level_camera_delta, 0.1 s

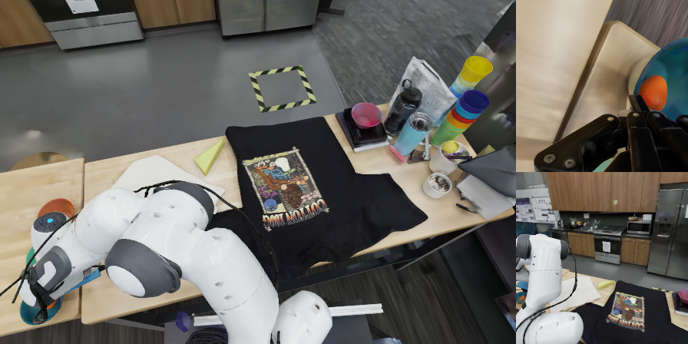R -606 1029 157, -32 89 -32, -69 -45 -56, 1. Camera 1092, 0 88 48, 100 0 0

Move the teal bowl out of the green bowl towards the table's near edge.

R486503504501499505499
